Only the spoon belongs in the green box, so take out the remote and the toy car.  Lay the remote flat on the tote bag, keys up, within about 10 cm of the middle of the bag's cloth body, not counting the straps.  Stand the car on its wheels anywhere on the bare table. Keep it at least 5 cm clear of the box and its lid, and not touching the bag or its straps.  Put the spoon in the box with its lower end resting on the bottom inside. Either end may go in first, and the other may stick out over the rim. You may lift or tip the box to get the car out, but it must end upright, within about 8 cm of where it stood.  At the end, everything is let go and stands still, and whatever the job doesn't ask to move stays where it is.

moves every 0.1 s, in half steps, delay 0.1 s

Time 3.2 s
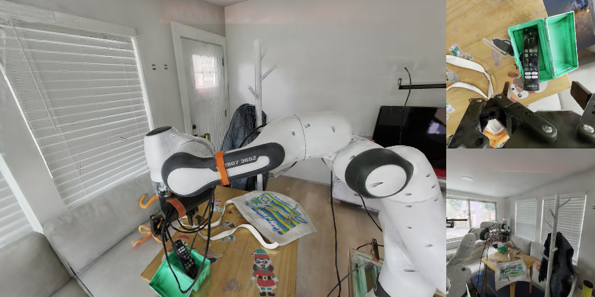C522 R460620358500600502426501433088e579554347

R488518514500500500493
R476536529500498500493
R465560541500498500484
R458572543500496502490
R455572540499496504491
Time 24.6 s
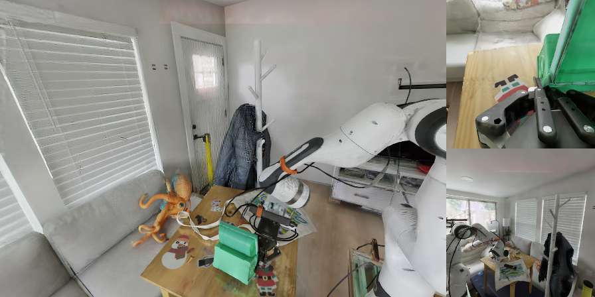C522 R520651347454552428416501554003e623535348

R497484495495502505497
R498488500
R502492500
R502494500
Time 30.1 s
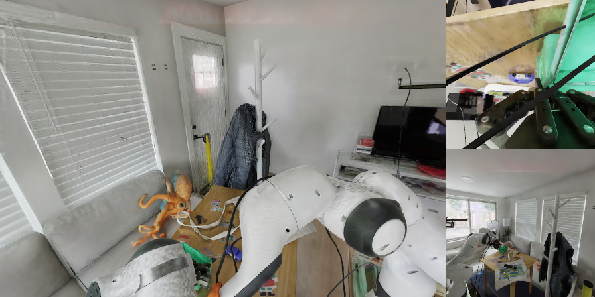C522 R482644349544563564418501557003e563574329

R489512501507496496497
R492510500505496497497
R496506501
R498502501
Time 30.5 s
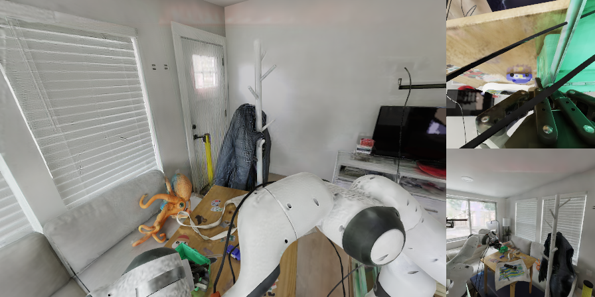C522 R481646349544560567417499556003e562576327

hold
hold
hold
hold
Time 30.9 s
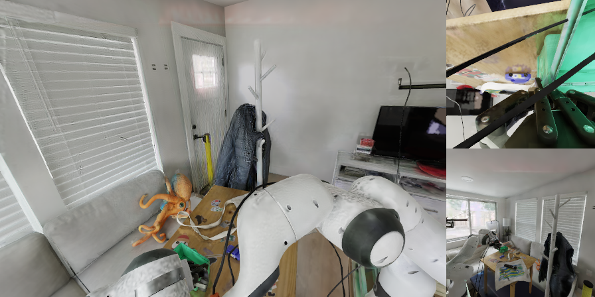C522 R481645349544560567417500555003e562577327

hold
R502502500498502500524
R502502500498502500524
R502502500498502500522
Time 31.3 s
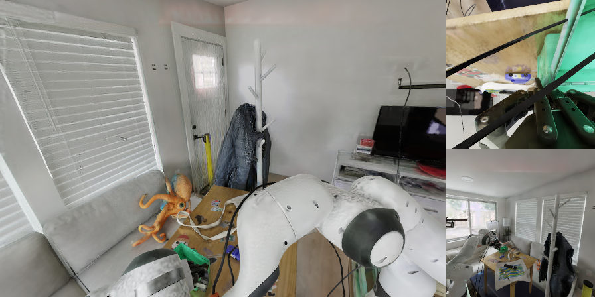C522 R481645349544560567417500555014e562577327

R502502499498502500513
R506468499
R512434503
R535426519493502504500
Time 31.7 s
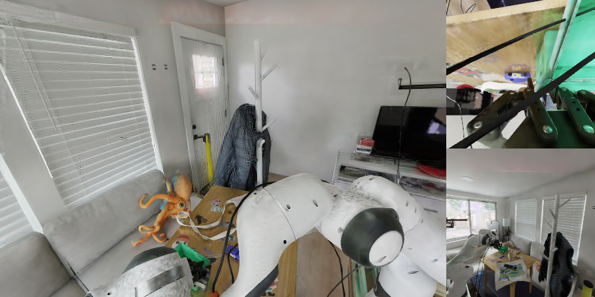C522 R481642350545560566417501556027e564574329

R555430534487500509500
R579442546483502512500
R571464538485500509500
R585482539487500511500
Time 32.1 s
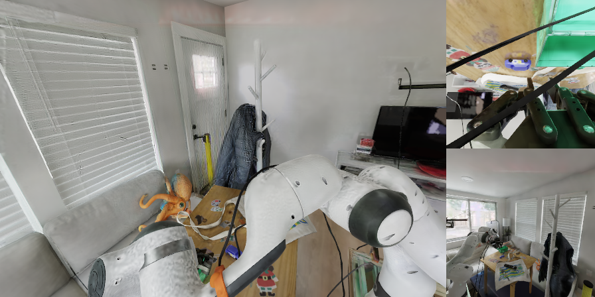C522 R486634357543566561418501557027e570564333

R591500539487498511500
R601510543485498513500
R588508534487500511500
R594506537486500513500
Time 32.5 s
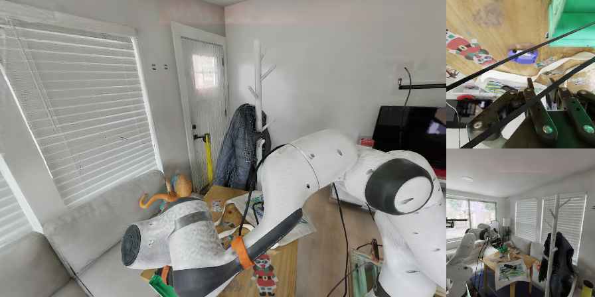C522 R495635363540572557418502557027e581552338

R596504538486500515500
R603506544484500515500
R586504534486500513500
R590504536485500513505
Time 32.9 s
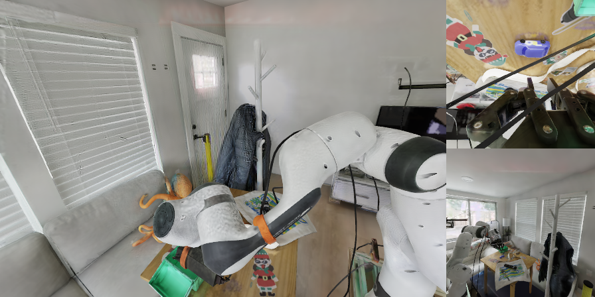C522 R505635370537577552418501557027e593544341

R591506539484498515505
R598508545482498516500
R582504535485500513500
R584502535485500513500
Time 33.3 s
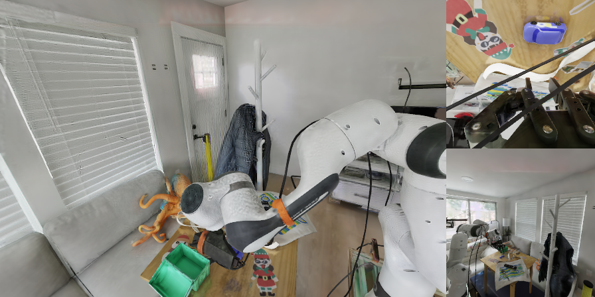C522 R515636377534582546418501557032e605539342

R586504536484500515500
R591508541482500516500
R577506531486500515500
R581504532484500515500
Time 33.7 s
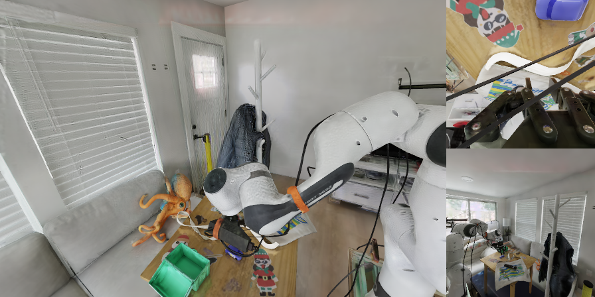C522 R524637384530586541418502558032e615536342

R581504530484500517500
R587506538482500516500
R573504528486500515500
R575504529484500515500
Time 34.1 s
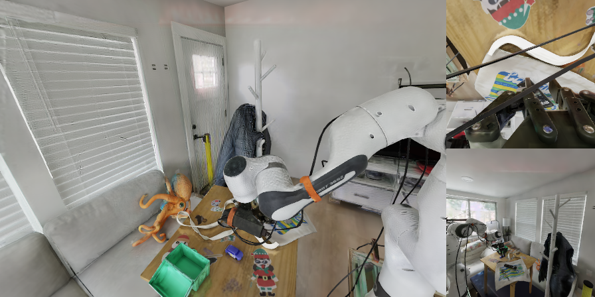C522 R534638391527590534419502558032e625534341

R577506529484500517500
R584508535481500518500
R568506527486500515500
R569504527486500517505
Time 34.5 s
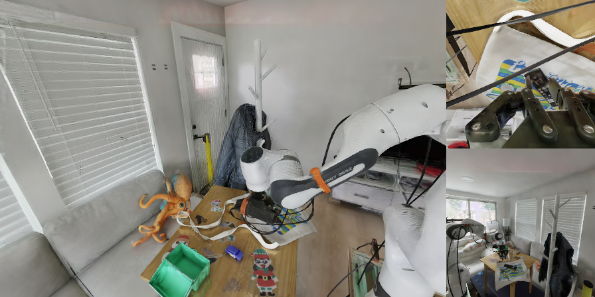C522 R545639399522594527419502559032e635534340

R572506526484500517505
R578508534481500518500
R564506524486500515500
R566506526486500517500
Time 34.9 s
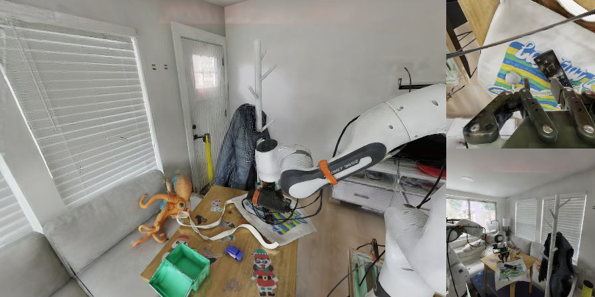C522 R554640405518596521419502559037e642534339

R566506524486500517500
R574508533483500519500
R558506523486500517500
R558514524486500517500
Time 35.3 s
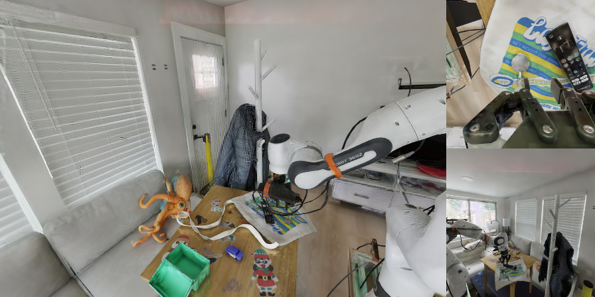C522 R564641412513598514419502559037e648535339

R558520524484500517500
R561528527484500517500
R551524521486502515500
R533532510490502514500
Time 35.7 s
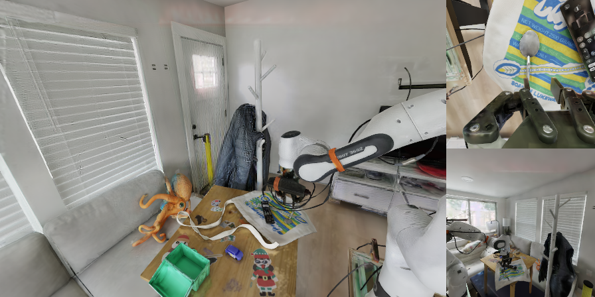C522 R573644418508599507419503559037e652536339

R515538498493500513500
R506542491493500511500
R504542491494500509500
R503538495494502507500
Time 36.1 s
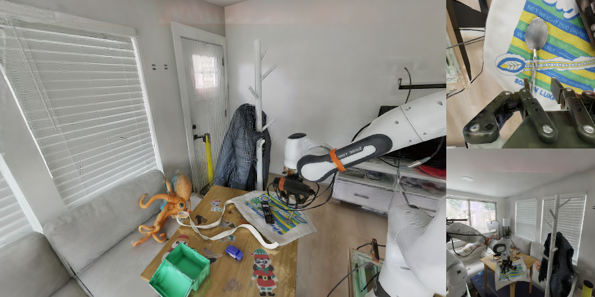C522 R576649418505600504419502559037e653536340

R500534498496502507500
R500530498497502505500
R499528498497502505500
R500528498497502505500
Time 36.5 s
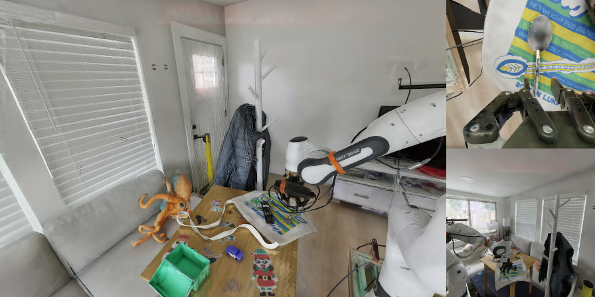C522 R576652419504600503419501559037e652536341

R500528498497502505500
R499522498497502505500
R499516496
R497510495
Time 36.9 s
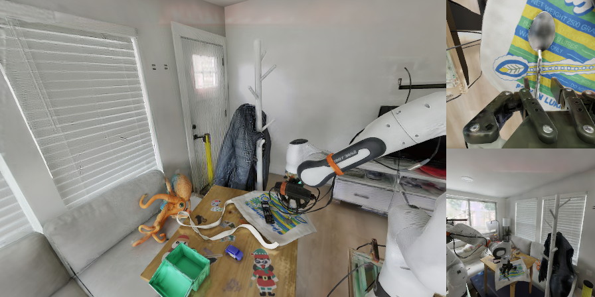C522 R577655419503600502419502559037e650536342

R497508495
R495506495
R497506495
R497506495
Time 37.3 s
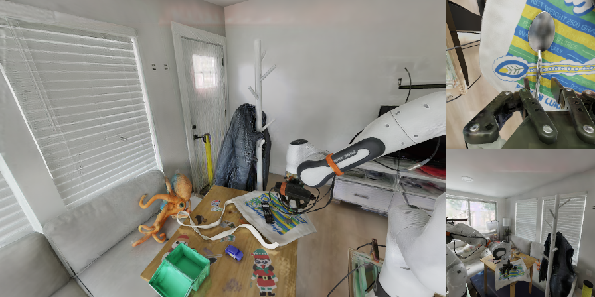C522 R576655419502600501419501559037e650536342

R499504496
hold
hold
hold
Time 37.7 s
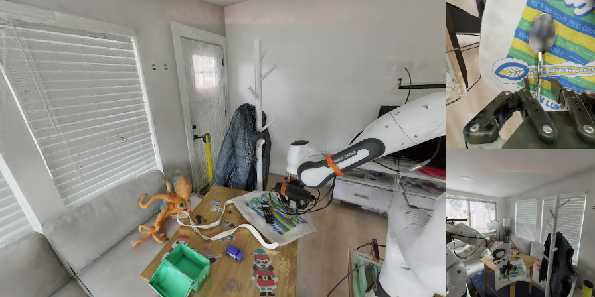C522 R576656418501600501420501559037e650536342

hold
R500498500500500500464
R500498500500500500464
R500498500500500500466
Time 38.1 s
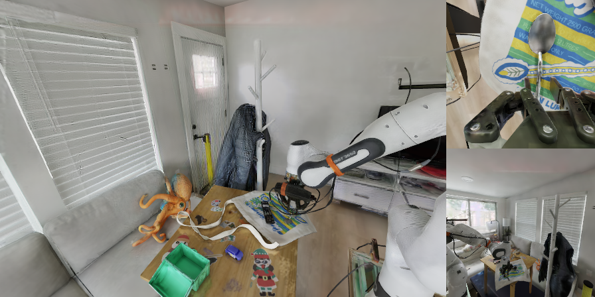C522 R576656418501600501420501559025e650536342

R500498500500500500476
R500498500500500500485
R500498500500500500493
R496464499500498500494
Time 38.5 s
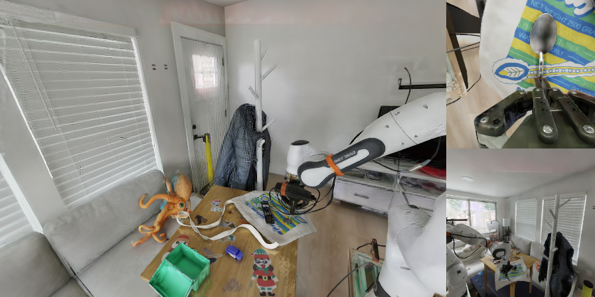C522 R576655419501600501420500559007e651536341

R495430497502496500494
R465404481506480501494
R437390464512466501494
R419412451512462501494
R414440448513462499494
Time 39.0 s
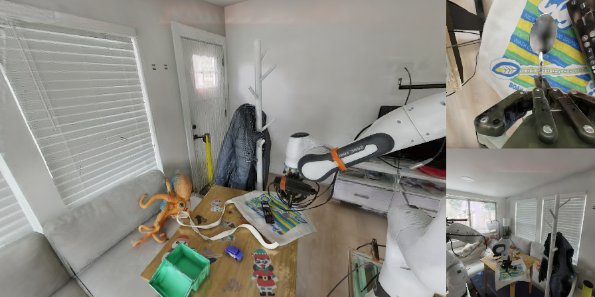C522 R568643416498600506413495549007e655537339

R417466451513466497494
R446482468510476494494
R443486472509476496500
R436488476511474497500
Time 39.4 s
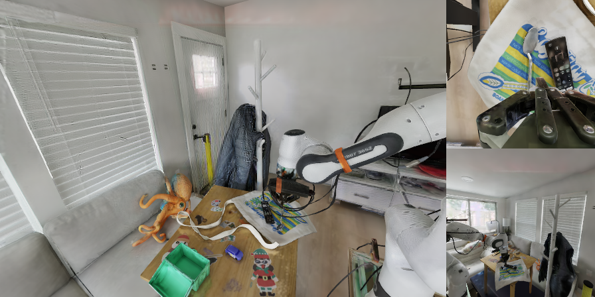C522 R558639408496599510407493535001e656537339

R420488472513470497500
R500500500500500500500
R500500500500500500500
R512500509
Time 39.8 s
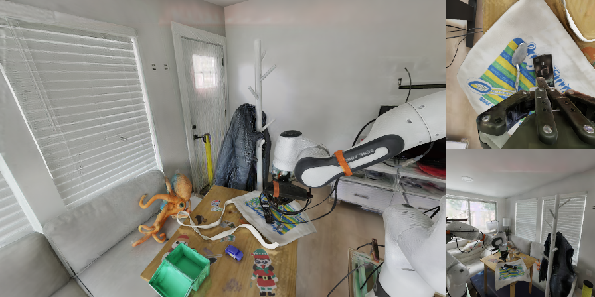C522 R553638406494599511404491528001e655537339

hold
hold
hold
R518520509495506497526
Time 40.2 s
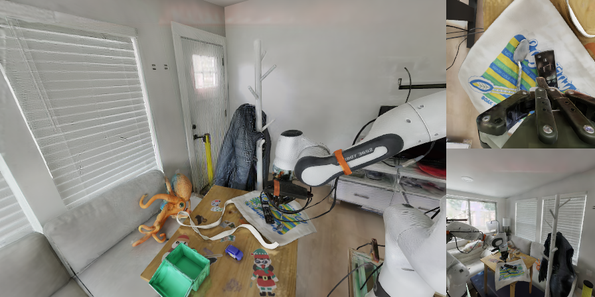C522 R553638406494599511404491528002e655537339

R536540519489510493526
R549556528486514490524
R543552527486510490515
R528554521490508491511
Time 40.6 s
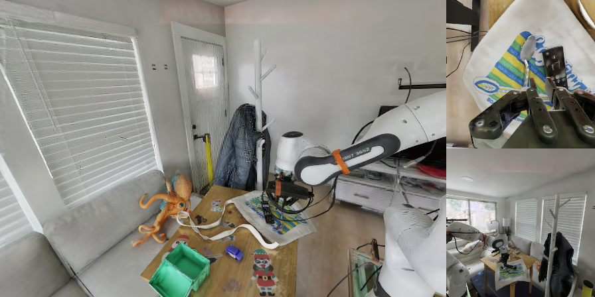C522 R559643408497600505406495534027e654536340

R515552514494506492505
R508550510496504493500
R504548509497504495500
R503542511497504495500
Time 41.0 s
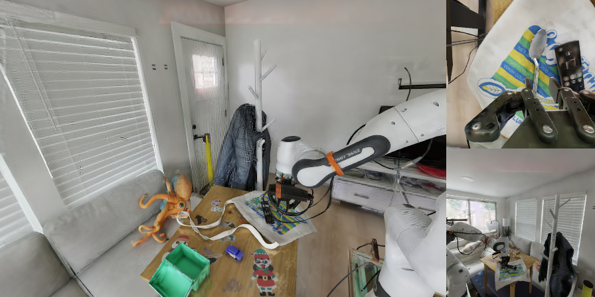C522 R561649409499600503407498536032e650536342

R503536511
R503532511
R503530511
R504530509499502498500
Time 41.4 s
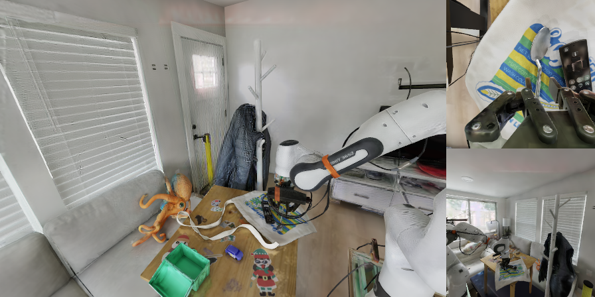C522 R561652409500600502407499536032e648535343

R504528509
R504524509
R502518509
R502514509
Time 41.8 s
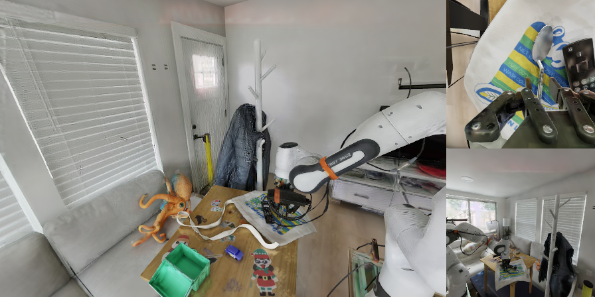C522 R561654410500600501407500537032e646535344

R502510507
R502510507
R501510506
R501508504
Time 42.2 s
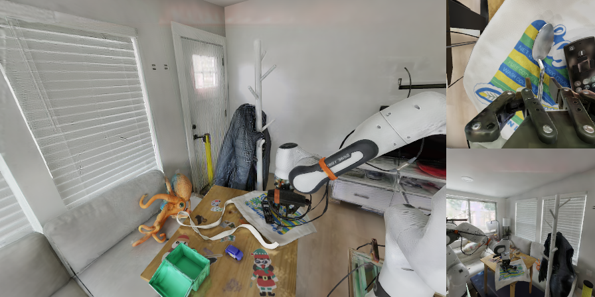C522 R561655410501600501407500537032e645535344

R500504502
hold
hold
R498496501
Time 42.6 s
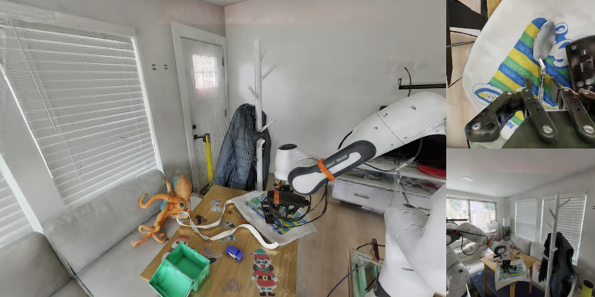C522 R561656411501600502407500537032e644535345

R500496502
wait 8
R500500498498500500468
R500500498498500500468
R500500498500500500471
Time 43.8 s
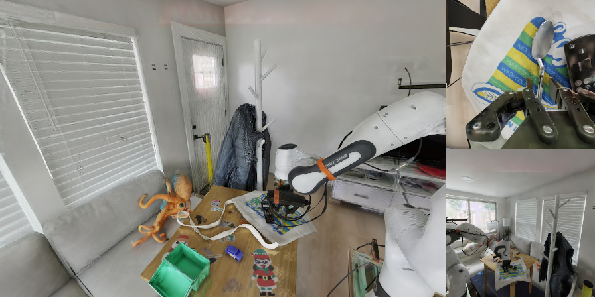C522 R561656411500600501407500537015e644535345

R502500499500500498480
R502500499500500498490
R502500499500500498494
R502500499500500498494
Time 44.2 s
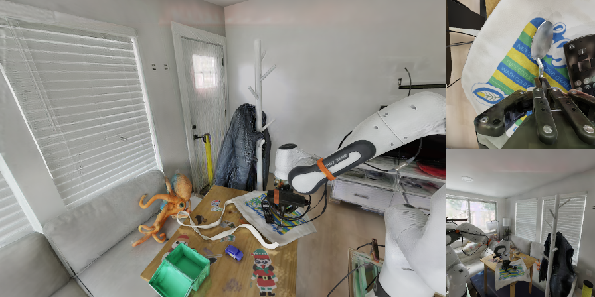C522 R561656410501600501407501537007e645535344

R502500499500500498494
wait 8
R498462500502498500494
R496426499502496500494
R468394486509480504494
R443376474515468508494
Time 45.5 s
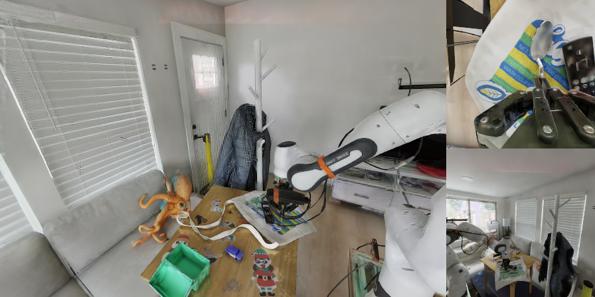C522 R560649410502600502406501535007e646535343

R425404461517462508494
R417438451515462508494
R415468452513462505494
R436488466510470502494
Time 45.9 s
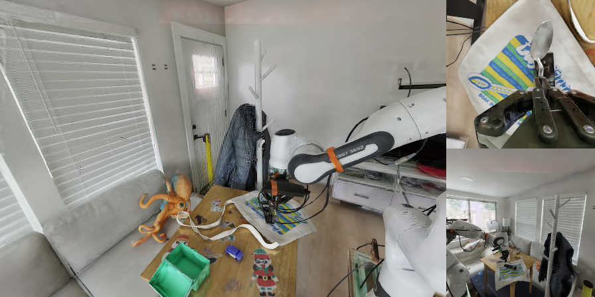C522 R548636403497599511401496516007e650536341

R429494470512472503494
R420496474511470505494
R407498469513466505494
R419502476511472505494
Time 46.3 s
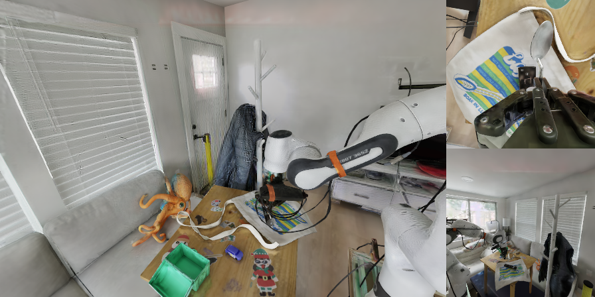C522 R540635398495599515400494504007e648535341

R415502475511472505494
R410500474511470505494
R400498469513466505494
R415500475511472505494
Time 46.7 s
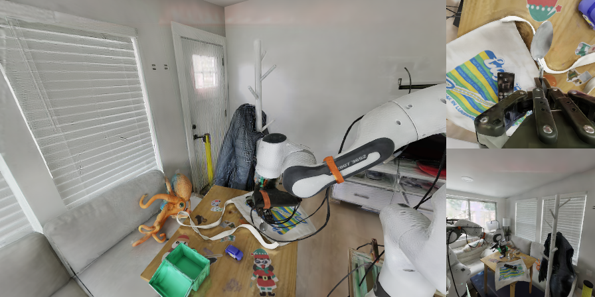C522 R529634392491598519401493491007e643534342

R414502473511472505494
R410502472511470505494
R401500467511466505494
R416500473509472504494
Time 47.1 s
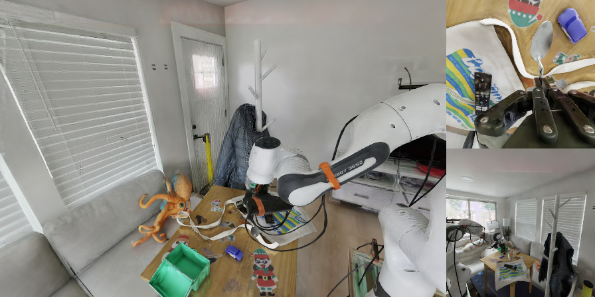C522 R517633386487596524403492476007e637534342

R412502472509472504494
R408500471511470505494
R399500465513466505494
R415502471511472505494
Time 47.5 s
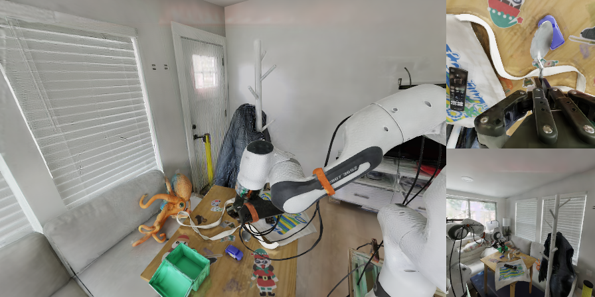C522 R508632382483595527407493465007e631534342

R411502468509470504494
R407502467511468505494
R398500465513466505494
R413502470509472504494
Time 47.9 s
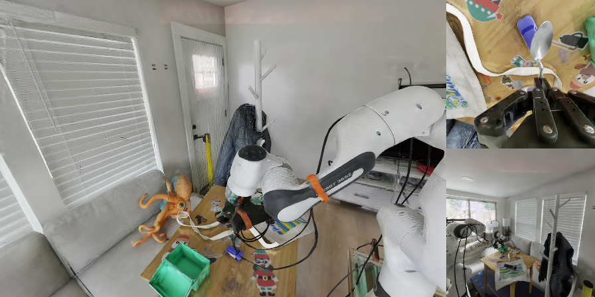C522 R496630376477593529413494451007e624534342

R411504468509470504494
R405502466511468505494
R398500463513466505494
R414502466509472504494
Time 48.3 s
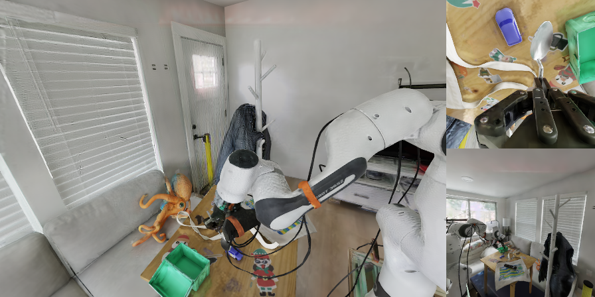C522 R486629372472591531419495441007e618535342

R410504465509470504494
R406504464511468505494
R402502464513466505494
R412504466511472505494
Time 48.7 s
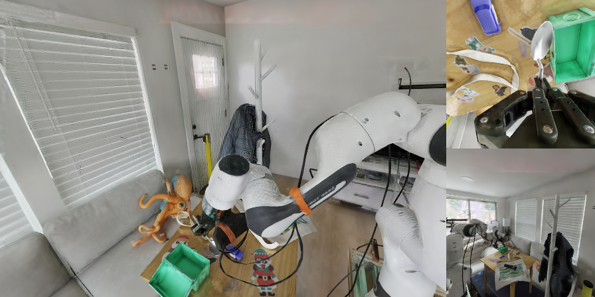C522 R476628366467589531428497431007e611537342

R421512470509474504494
R430516475507478504494
R437518478505480503494
R445518480505482503494
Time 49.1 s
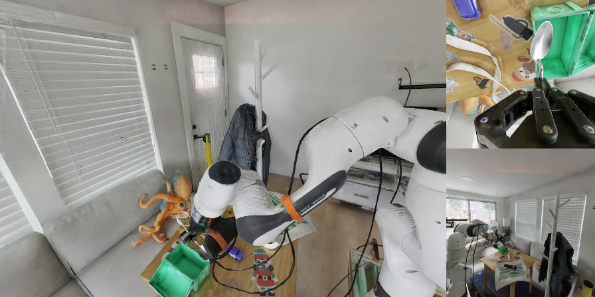C522 R468629362463587532434499425007e605538341

R450516484503484503494
R456514485503486503494
R460512486503486503494
R462512487503488503494
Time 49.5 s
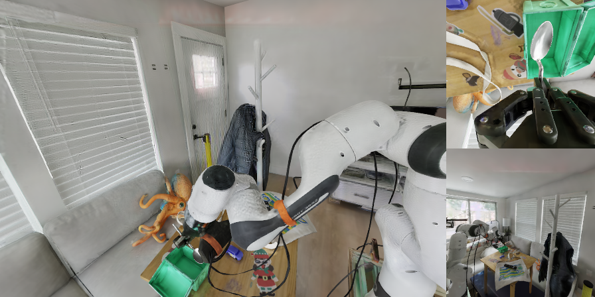C522 R463630360461587531437500422007e602540341

R464512487503488503494
R466512488503488503494
R472512489501490502494
R477512492501492502494
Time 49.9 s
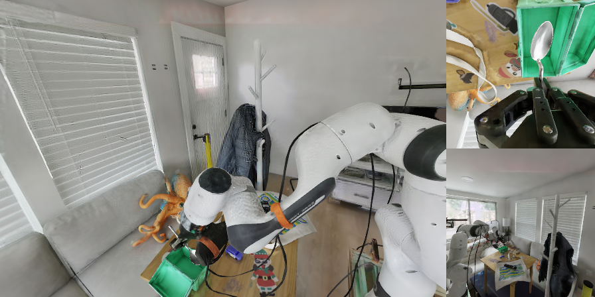C522 R461631359461586531439501420007e600541341

R481510493501492502494
R483508494501492502494
R483508494501492502494
R483508494501492502494
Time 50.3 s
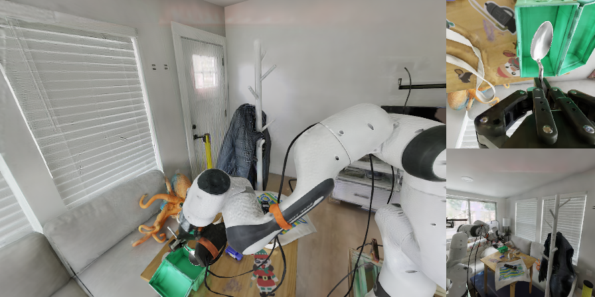C522 R460631359460586531440501420007e599541341

R486508497500494502494
R490506500
R493504502
R497500503
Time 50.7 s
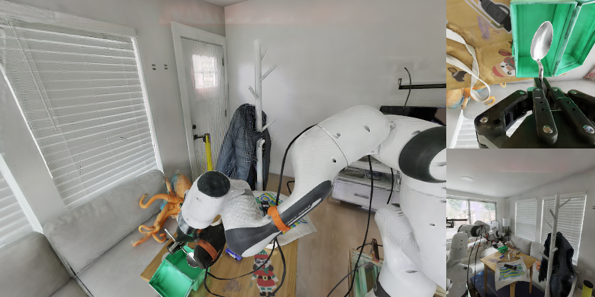C522 R458632358458586530443501418007e598541341

hold
hold
R502498499
R503500497
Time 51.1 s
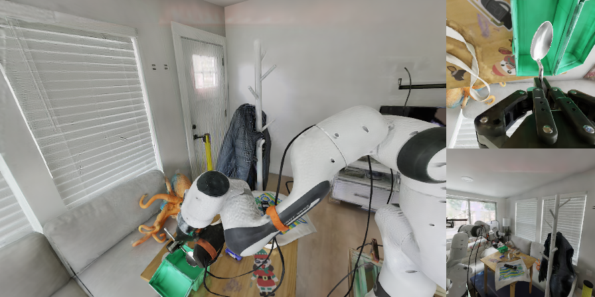C522 R458632359458586530442501418007e597542341

R505500497
R505500497
R504500499
R504500499
R504500499
R504526499
R504554499
R502578500
R500594502
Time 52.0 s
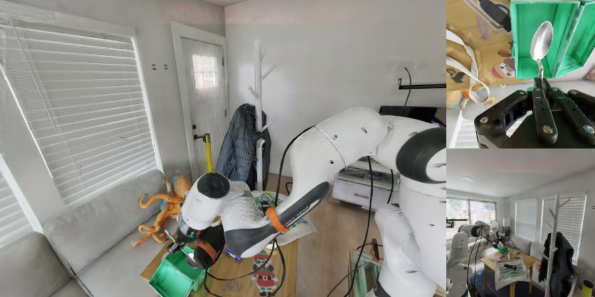C522 R458636358459586529443501418007e596542341

R500580502
R498560501
R500536502
R500520502
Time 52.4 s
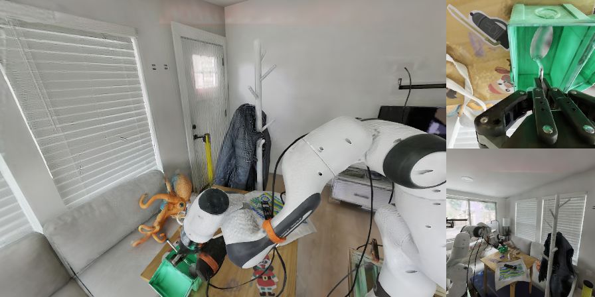C522 R458647358460587529443501418007e592545341

R501510502
R501506502
R501506502503500503514
R501506502503500503513
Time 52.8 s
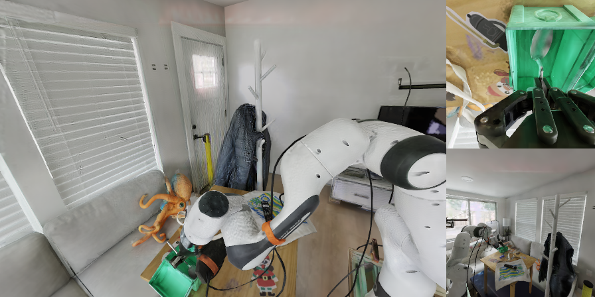C522 R458647358459587529443500418011e591545341

R501506502503500503513
R504506501
R509480496
R515452491
